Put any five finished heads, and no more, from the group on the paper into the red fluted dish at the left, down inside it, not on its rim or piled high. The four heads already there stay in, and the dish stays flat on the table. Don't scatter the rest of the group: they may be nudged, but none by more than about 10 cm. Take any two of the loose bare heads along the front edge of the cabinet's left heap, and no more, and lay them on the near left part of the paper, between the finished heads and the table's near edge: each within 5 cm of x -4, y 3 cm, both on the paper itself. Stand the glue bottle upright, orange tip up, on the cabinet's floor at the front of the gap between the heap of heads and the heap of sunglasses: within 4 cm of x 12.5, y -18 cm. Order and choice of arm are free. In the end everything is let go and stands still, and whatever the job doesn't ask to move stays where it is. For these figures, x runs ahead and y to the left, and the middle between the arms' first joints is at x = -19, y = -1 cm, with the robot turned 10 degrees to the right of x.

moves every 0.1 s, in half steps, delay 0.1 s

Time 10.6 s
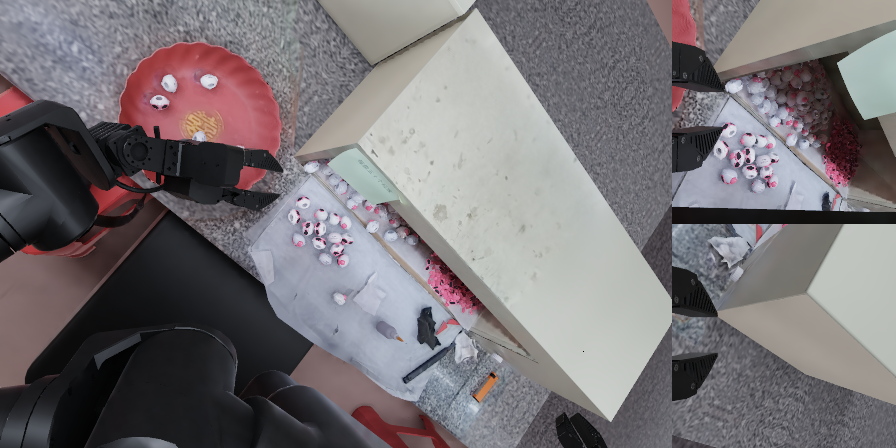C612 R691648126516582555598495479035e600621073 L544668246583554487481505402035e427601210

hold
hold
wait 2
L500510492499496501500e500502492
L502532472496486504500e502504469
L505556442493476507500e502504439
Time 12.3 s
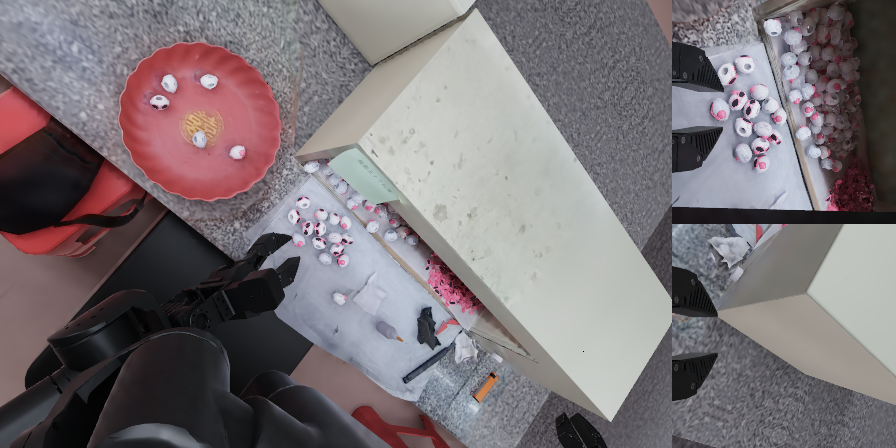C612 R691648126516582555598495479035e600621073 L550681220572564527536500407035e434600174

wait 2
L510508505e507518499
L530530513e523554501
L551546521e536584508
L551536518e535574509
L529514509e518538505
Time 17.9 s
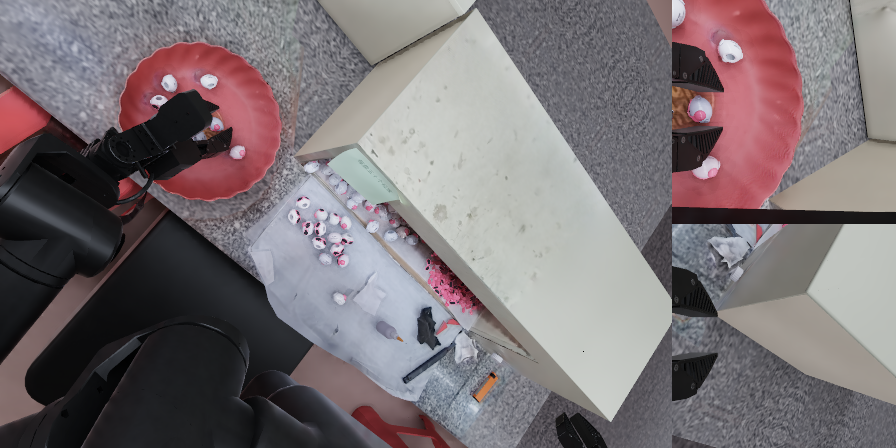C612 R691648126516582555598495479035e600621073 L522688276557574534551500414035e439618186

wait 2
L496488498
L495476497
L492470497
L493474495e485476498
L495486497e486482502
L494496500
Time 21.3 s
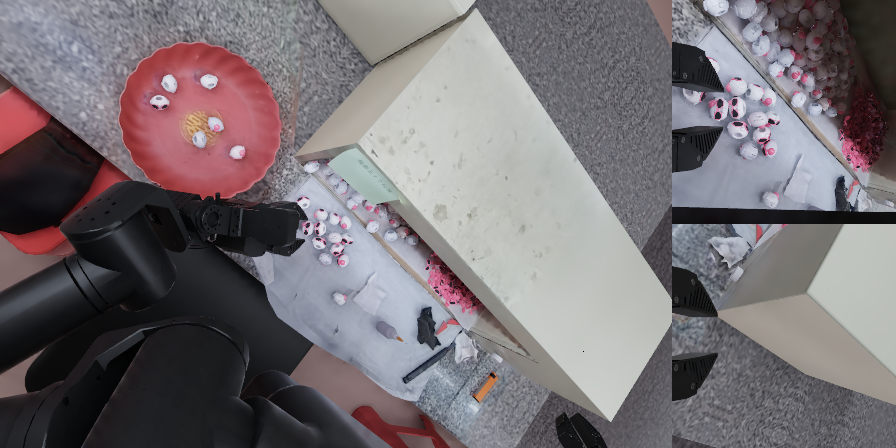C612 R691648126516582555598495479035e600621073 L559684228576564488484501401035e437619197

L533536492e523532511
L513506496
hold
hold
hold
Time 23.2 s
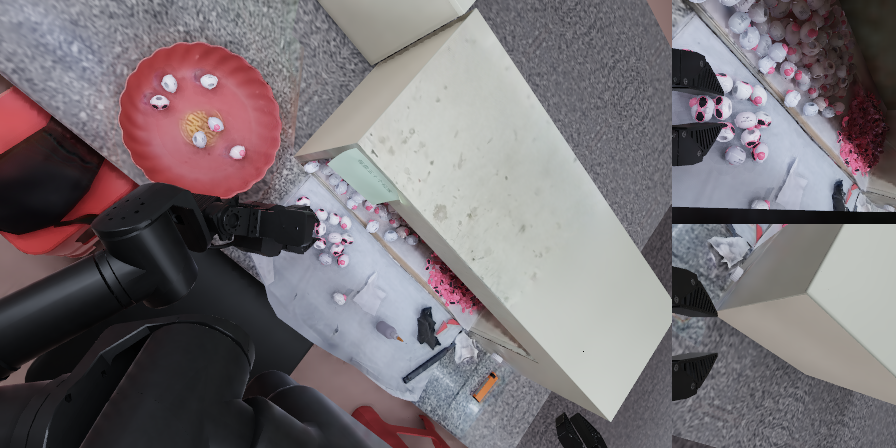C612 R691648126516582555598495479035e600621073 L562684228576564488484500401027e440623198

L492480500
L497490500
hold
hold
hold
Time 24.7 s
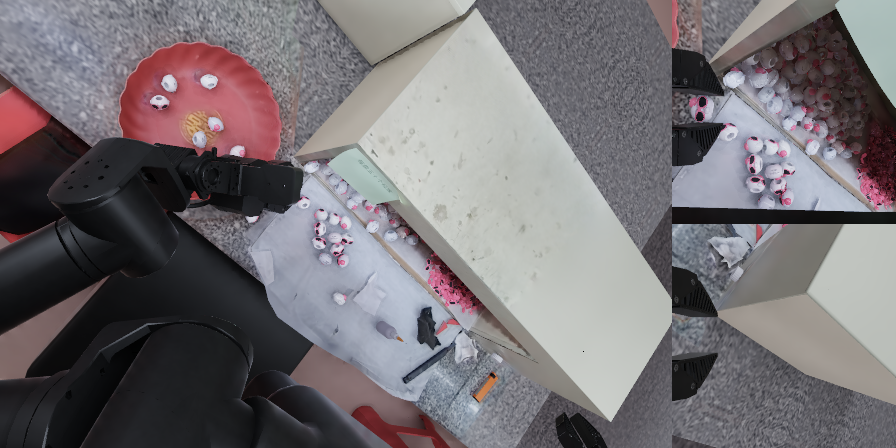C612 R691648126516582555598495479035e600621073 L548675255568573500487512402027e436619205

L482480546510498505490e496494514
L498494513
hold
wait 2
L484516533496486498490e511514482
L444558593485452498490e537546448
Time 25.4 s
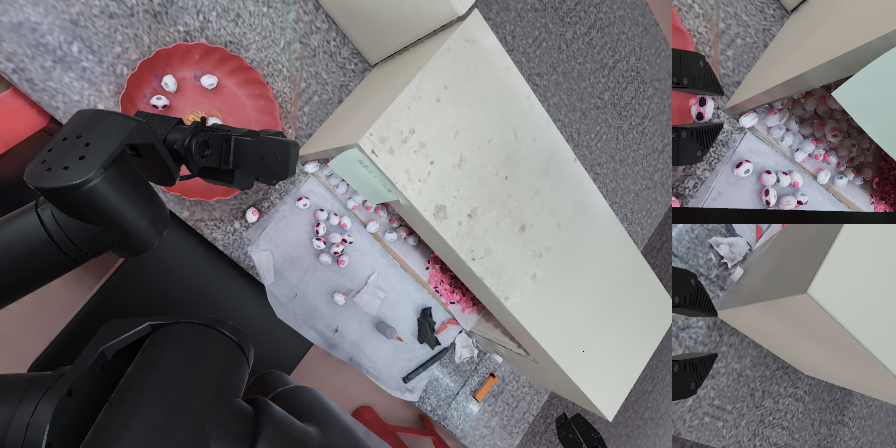C612 R691648126516582555598495479035e600621073 L545673262567574505490515402027e437620206

L410598621472428496490e565570426
L420590588473440494490e561560440
L463544536488472495490e531528472
L492508510497492497490
hold
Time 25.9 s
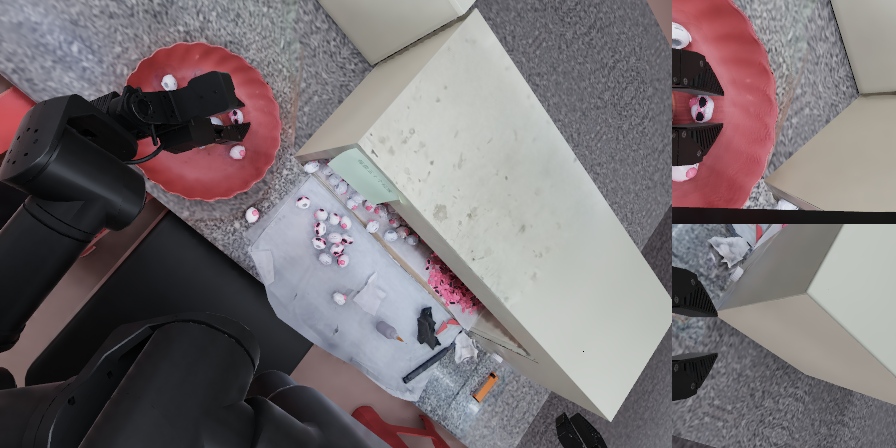C612 R691648126516582555598495479035e600621073 L531688278565574518527500404027e446629196

hold
hold
hold
L500500500500500500514
L500500500500500500508
L500500500500500500506
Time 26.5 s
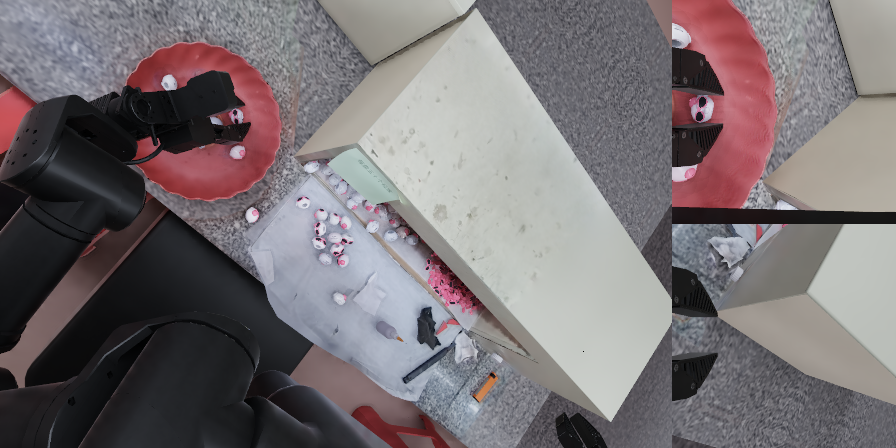C612 R691648126516582555598495479035e600621073 L531688279565574518527500404034e446629196

hold
hold
hold
L496490498
L493478498
L490472495
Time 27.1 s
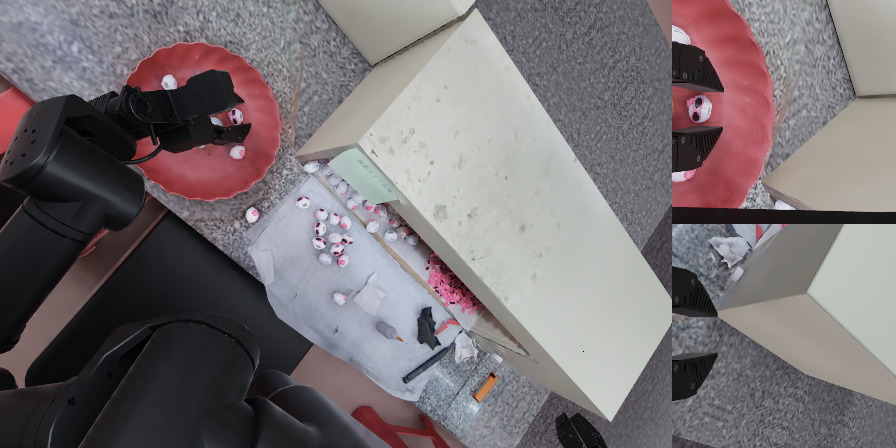C612 R691648126516582555598495479035e600621073 L531686279565574518528500404035e445629196

L490472495
L490472495
L490472495e484484503
L492482497e486486505
L493494498
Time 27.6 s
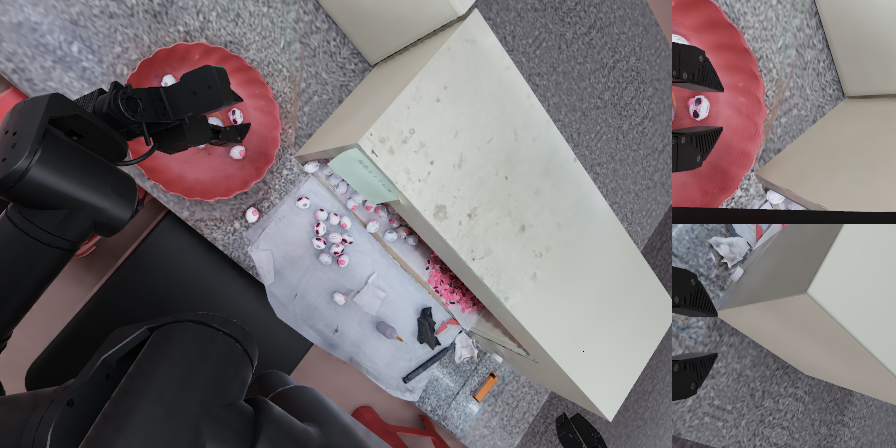C612 R691648126516582555598495479035e600621073 L529679278565574518528500404035e443626196

hold
hold
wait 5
L513492470500516503500e488488508
L536478393497550508500e466464522
L545468325492576510500e453446531
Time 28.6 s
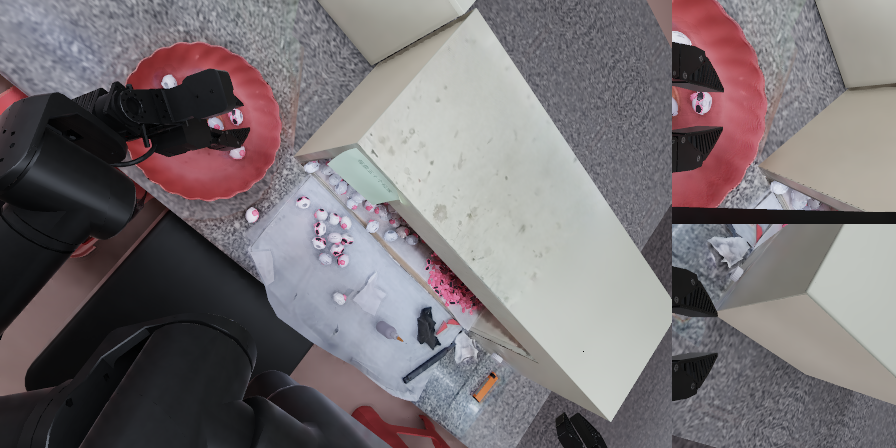C612 R691648126516582555598495479035e600621073 L531677269564576508513500401035e440623197

L529474340491566508500e460452525
L507490421496532504500e482476510
L501500480500508500500
hold
hold
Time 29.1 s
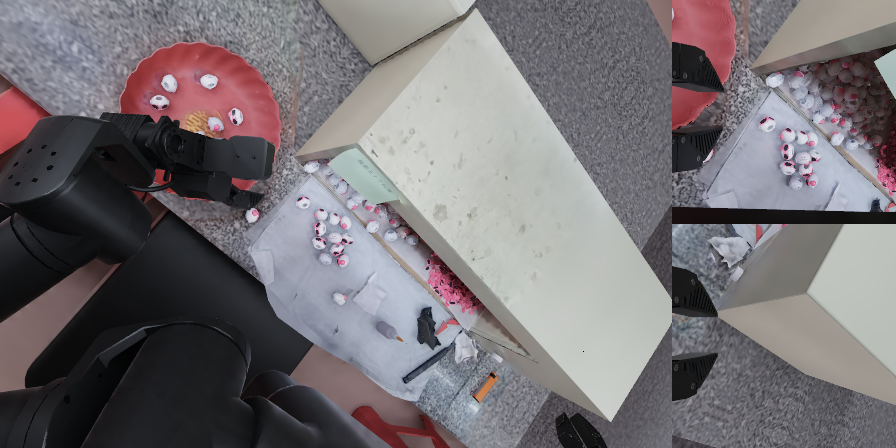C612 R691648126516582555598495479035e600621073 L535674250561578487484496401035e435617202

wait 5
L505500490500510500500e499502511
L511502471505536503500e501506540
L513508451512564508500e503506572
L497516443514578512500e505504590
L477524451513574518500e507500583
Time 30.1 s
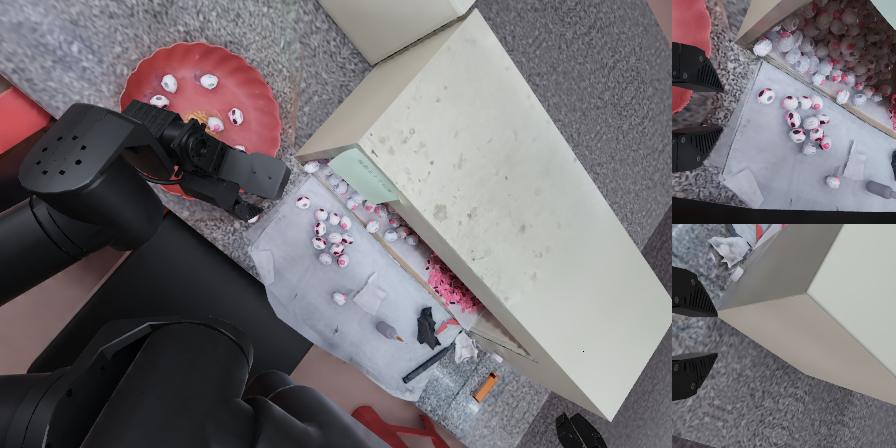C612 R691648126516582555598495479035e600621073 L536676241548582471447500415035e435617210

L476520473509550516500e507498558
L491508490503520506500e504498526
hold
hold
hold
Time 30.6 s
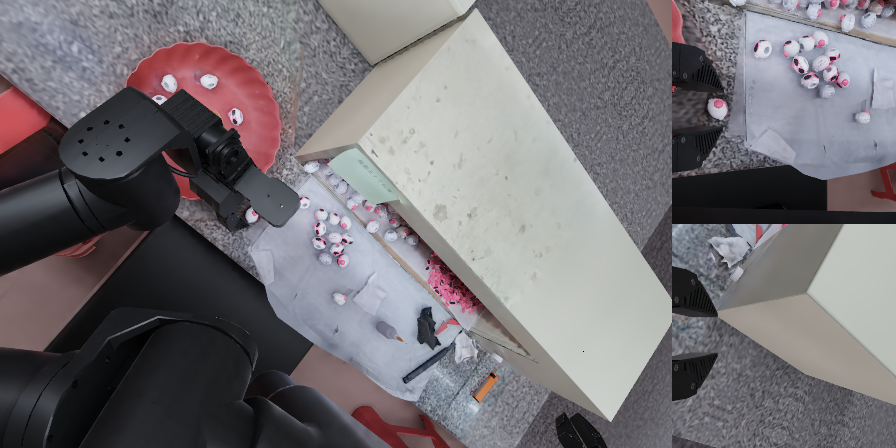C612 R691648126516582555598495479035e600621073 L533679237536586465431500428035e436618220

hold
L509522495e505506503
L524566481e515520505
L527578470e520526504
L514544477e513514502
L505510490
hold
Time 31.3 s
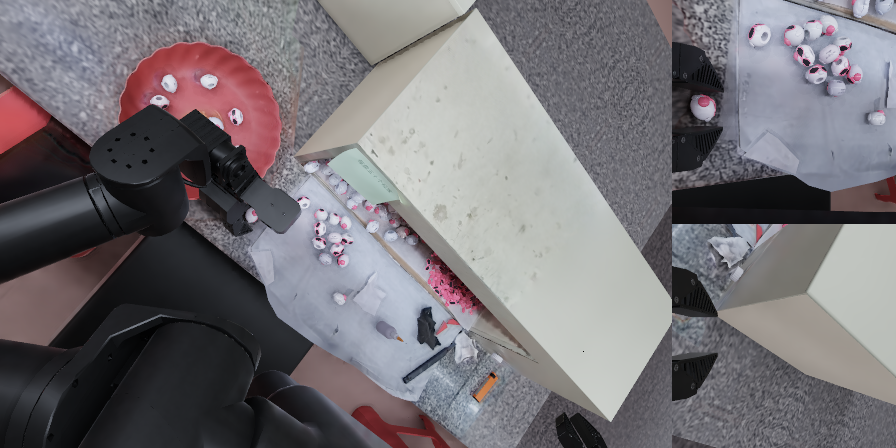C612 R691648126516582555598495479035e600621073 L536690234536586465431499428035e439621220

hold
hold
L503500500500500500480
L503500500500500500480
L500500500500500500485
L500500500500500500490
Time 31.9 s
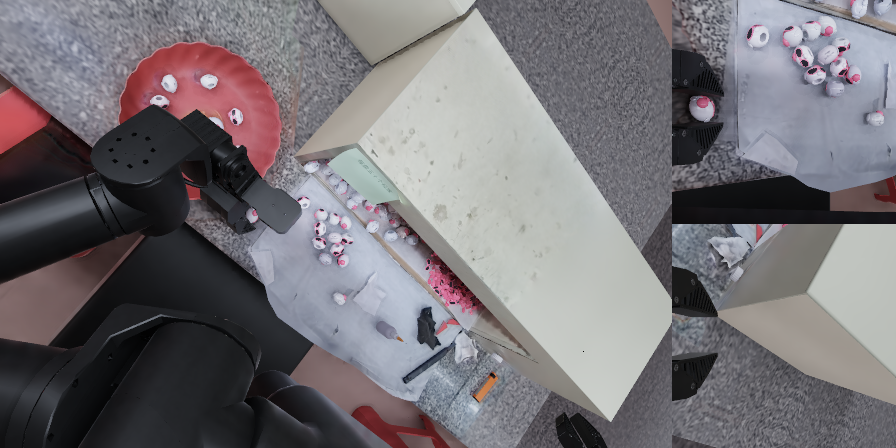C612 R691648126516582555598495479035e600621073 L537690234536586465431500428026e439621220

L500500500500500500490
L500500500500500500490
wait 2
L497490503
L494478505
L493470507
L494472505
L497484503
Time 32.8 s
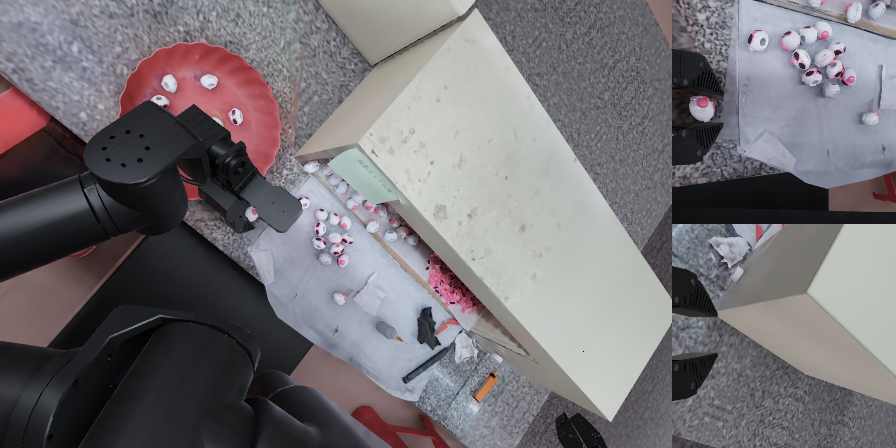C612 R691648126516582555598495479035e600621073 L536685235536586465431500428026e438620220

L497496500
hold
hold
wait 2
L498492504497498497490e499500496
L495470515489494491490e497502481
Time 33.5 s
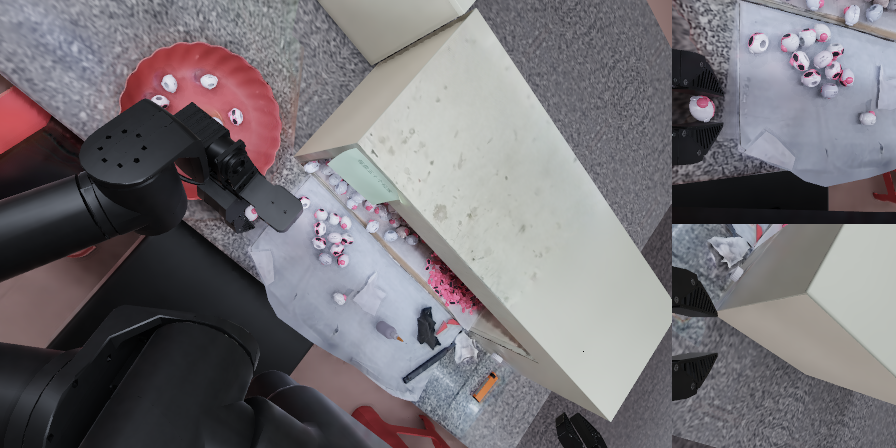C612 R691648126516582555598495479035e600621073 L535684235537586464431500428026e437619218

L485446535484488482490e496504466
L477430553483484475490e495502456
L469430555489482475490e495498456
L472450544495486483490e496498469
L485480522499494493490e499498487
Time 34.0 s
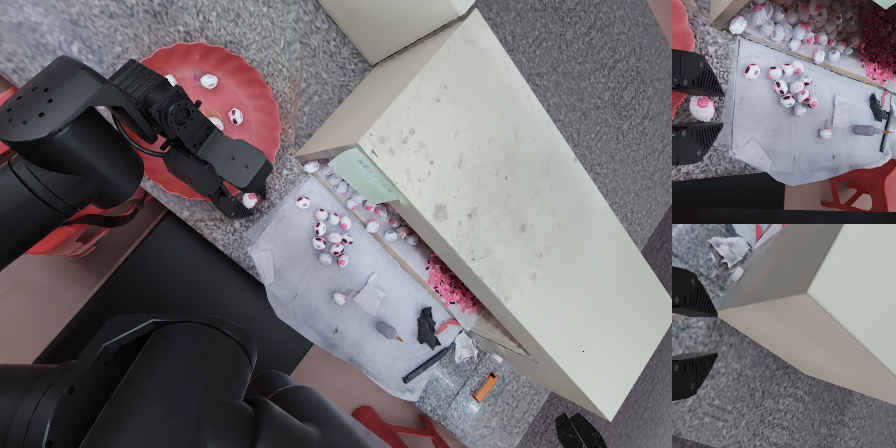C612 R691648126516582555598495479035e600621073 L531668244556572459439502421026e437620212

L495496507
hold
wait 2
L485544535505490514490e498496518
L452626599518474538490e495486548
L434644615520472544490e494482556
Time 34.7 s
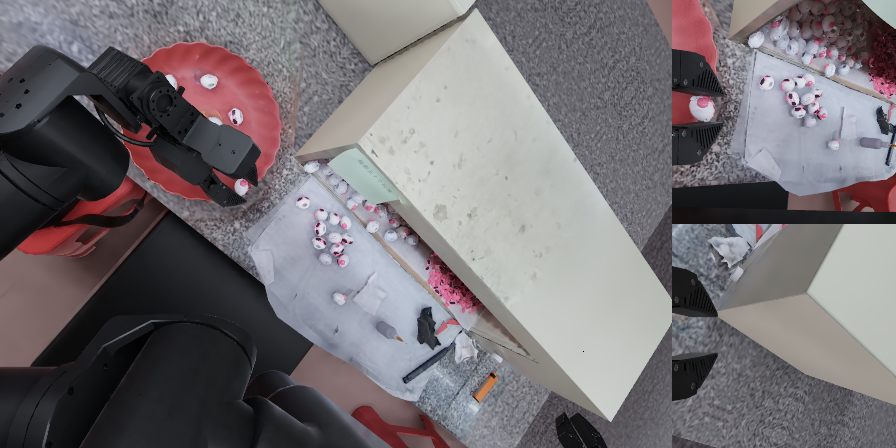C612 R691648126516582555598495479035e600621073 L526679254551580469447502416026e436619212

L459578559509486525490e500492533
L489520512503498506490
hold
hold
hold
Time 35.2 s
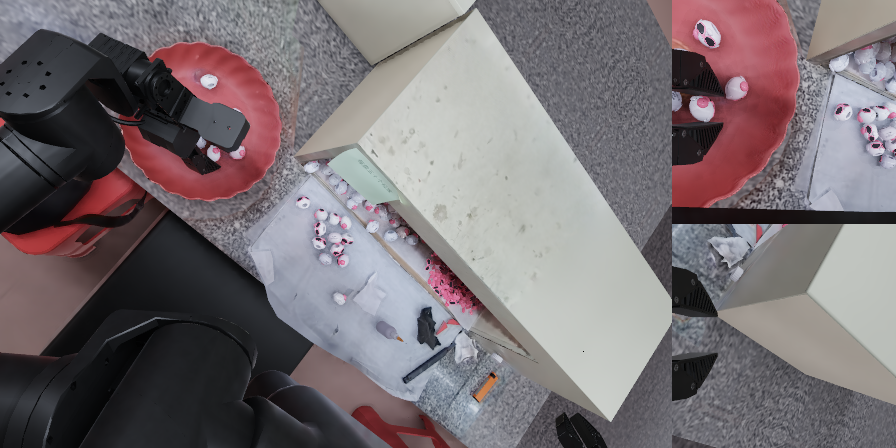C612 R691648126516582555598495479035e600621073 L521689261544586475451500413026e435617218

hold
L500500500500500500514
L500500500500500500509
L500500500500500500507
hold
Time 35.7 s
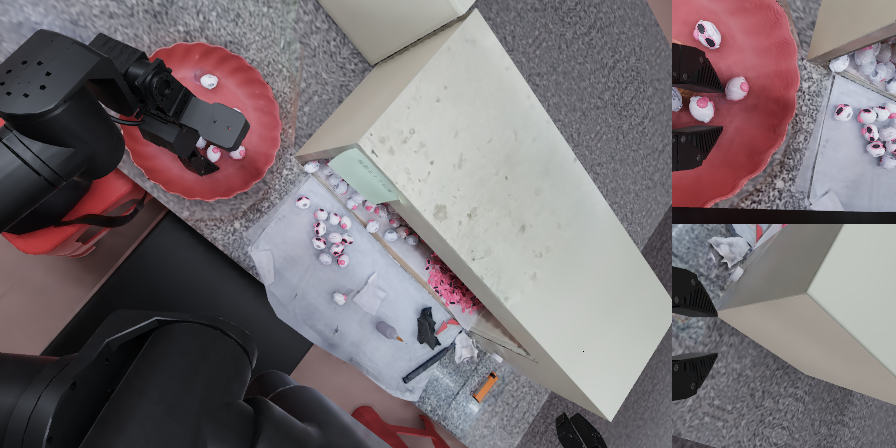C612 R691648126516582555598495479035e600621073 L521689261544587476451500413034e435617218

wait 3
L497488503
L494478503
L491470505
L491470505
L494476505
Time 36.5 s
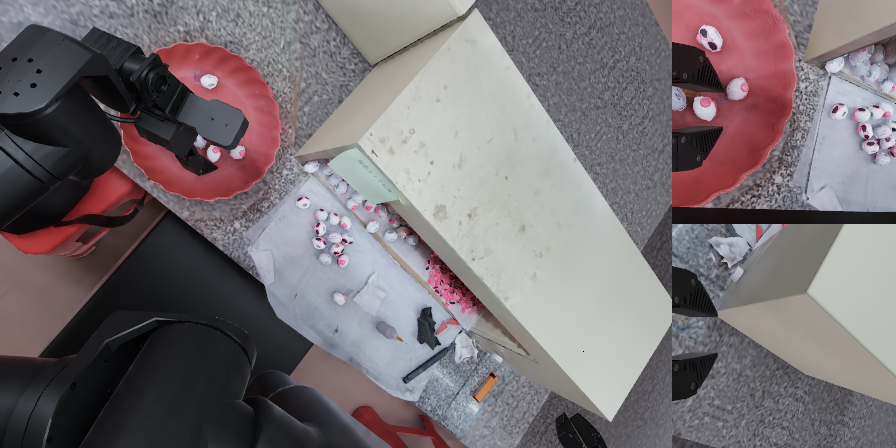C612 R691648126516582555598495479035e600621073 L519684262544587475451500413034e435616217

L494476505
L493472504
L493470507
L491470505
L493476504
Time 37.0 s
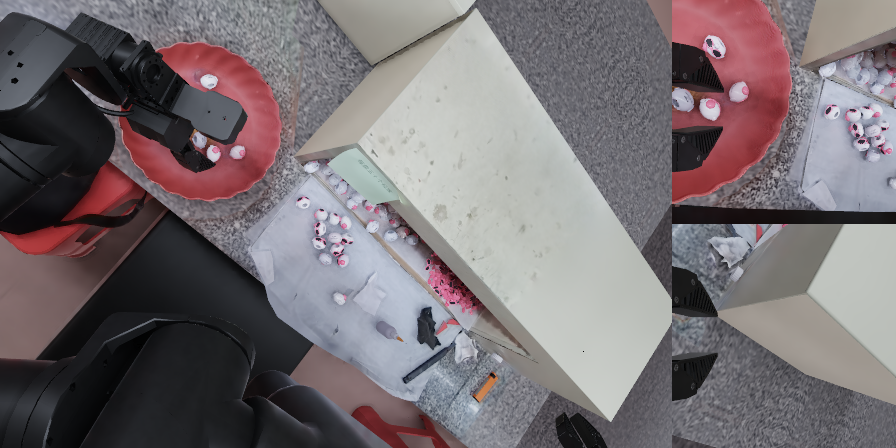C612 R691648126516582555598495479035e600621073 L518678263544586475451500413034e434615217

L497488503
L499496501
hold
hold
L522502483497498497500e512520486
L582504448492492485500e542566457
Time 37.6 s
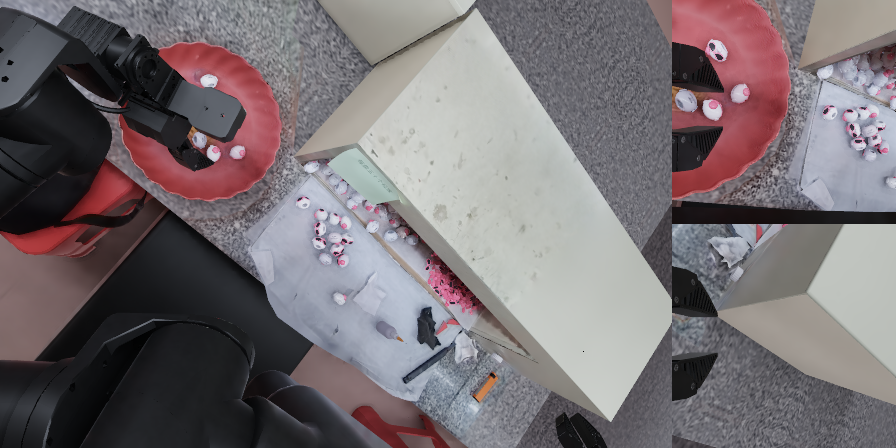C612 R691648126516582555598495479035e600621073 L518677263544586476452500412034e436618214

L644490421492492473500e574600439
L640474431493496471500e575586452
L575476467497500484500e539540481
L520492493
hold
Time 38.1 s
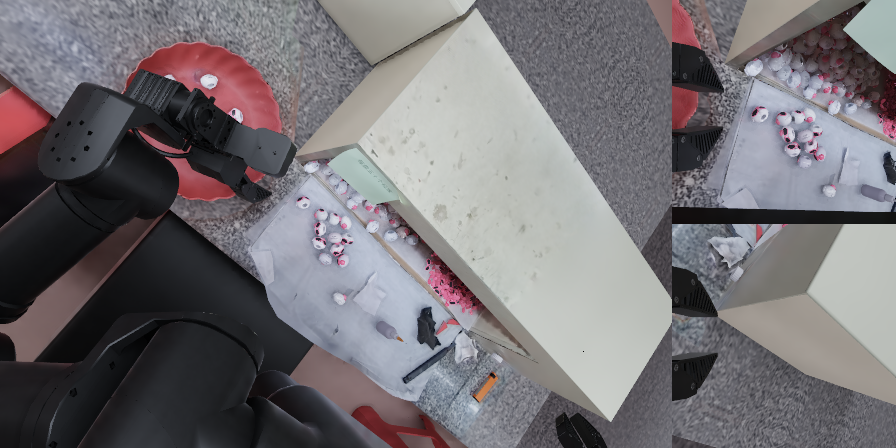C612 R691648126516582555598495479035e600621073 L540674251557578474456502410034e446631206

hold
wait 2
L518510490499498499500e512510492
L556532466495496494500e537530478
L589544444490494492500e556544466
L582534445490496492500e551538473
